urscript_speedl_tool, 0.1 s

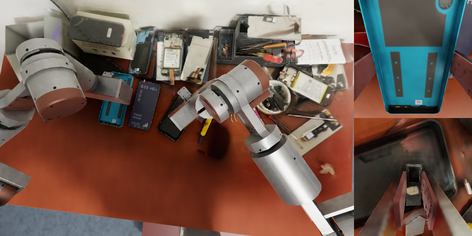R -14 639 123, -17 96 20, 77 0 64, 14. L -237 577 132, -1 100 0, 98 1 -20, 76. Camera 661, -8 99 12, 100 8 0

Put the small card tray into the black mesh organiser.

speedl(in_tool([0.011, -0.001, -0.057, 0.00, 0.00, 0.00]), a=5) # right
rq_move(226) # right
speedl(in_tool([0.000, 0.000, 0.000, 0.00, 0.00, 0.00]), a=5) # left
rq_move(40) # left
